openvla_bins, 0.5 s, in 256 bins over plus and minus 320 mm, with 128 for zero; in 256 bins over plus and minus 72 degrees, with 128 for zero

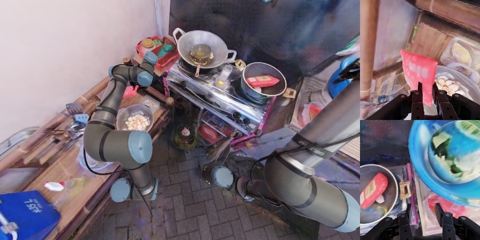R 644 -137 441, 18 14 97, 73 64 -23, 48. L -336 -232 854, -56 37 74, 83 32 46, 21. Camera 984, 5 -39 -92

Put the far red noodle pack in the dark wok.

128 128 128 128 128 128 139 179 104 94 146 155 147 0
